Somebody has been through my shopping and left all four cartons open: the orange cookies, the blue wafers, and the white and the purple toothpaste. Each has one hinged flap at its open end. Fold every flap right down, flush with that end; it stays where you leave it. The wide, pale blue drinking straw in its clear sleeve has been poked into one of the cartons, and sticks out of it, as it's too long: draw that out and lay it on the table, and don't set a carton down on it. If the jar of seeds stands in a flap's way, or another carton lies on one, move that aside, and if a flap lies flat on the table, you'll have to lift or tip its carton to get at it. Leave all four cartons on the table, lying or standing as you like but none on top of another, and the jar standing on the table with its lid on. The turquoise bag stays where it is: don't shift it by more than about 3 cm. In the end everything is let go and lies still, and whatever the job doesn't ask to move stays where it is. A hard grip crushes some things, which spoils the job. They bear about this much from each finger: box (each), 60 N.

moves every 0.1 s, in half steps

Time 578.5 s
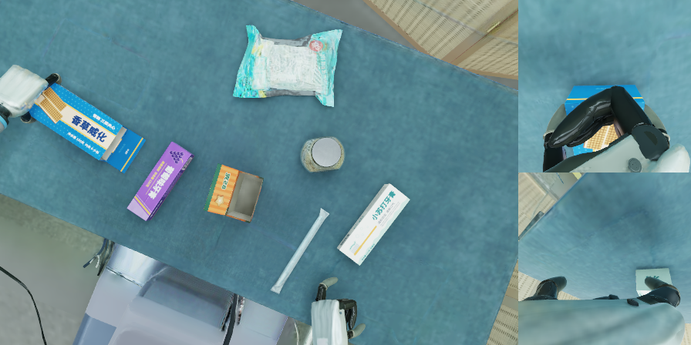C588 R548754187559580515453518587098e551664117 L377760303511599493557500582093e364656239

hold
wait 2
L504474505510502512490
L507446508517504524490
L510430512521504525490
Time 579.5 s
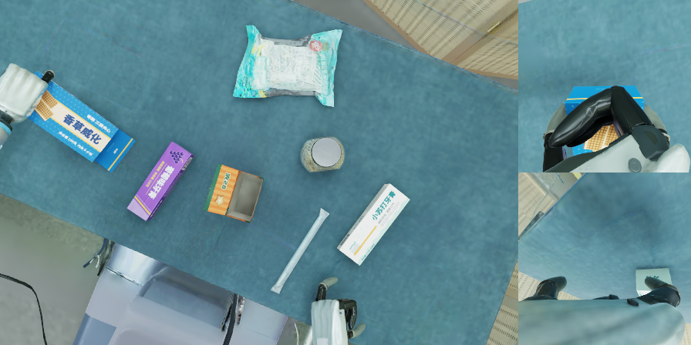C588 R548754187559580515453518587099e551664117 L378743303478596516562502578093e368643242

L503444508525504525490
L499448506525504525490
L501450507525504525490
L502454505525506525490
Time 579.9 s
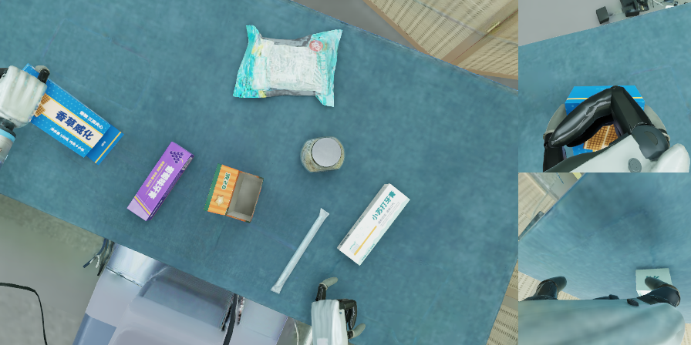C588 R548754187559580515453518587099e551664117 L377734304462588530565501576093e371642243

L503458504525506525490
L501462503525506525490
L503466504526506523490
L503468504526506523490
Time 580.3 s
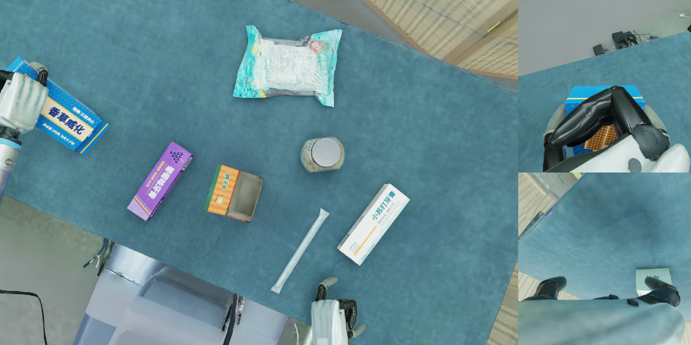C588 R548754187559580515453518587099e551664117 L378726304448570548569501573093e374648244

L501472503526504523490
L496476503528504524490
L497480501528506524490
L497486501528506524490
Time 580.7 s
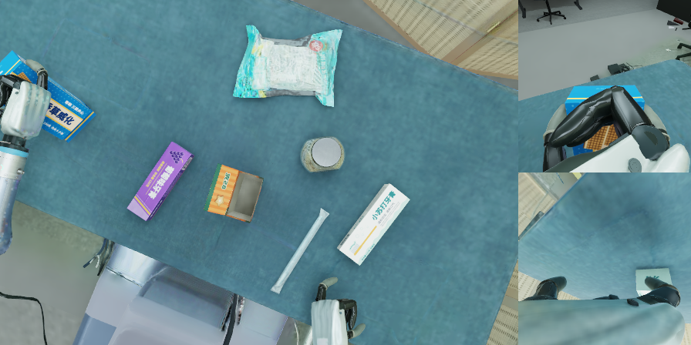C588 R548754187559580515453518587099e551664117 L378723304439550562571501570093e377659243

L499488502528506524490
L500492500528506524490
L500496500528506524490
L498504499527506521490
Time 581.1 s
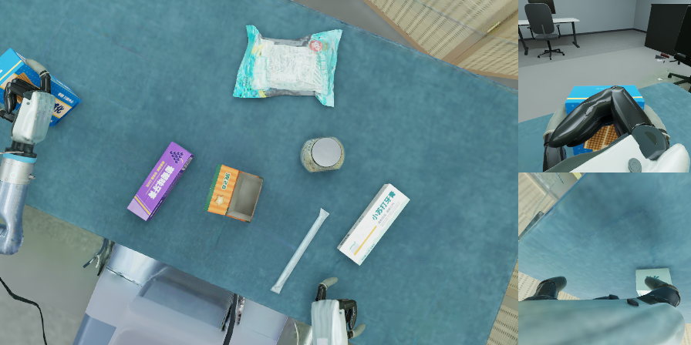C588 R548754187559580515453518587099e551664117 L378722304435526572574500567093e378671239

L498508499526506520490
L499510497518504514490
L500516496506502505490
L502522496
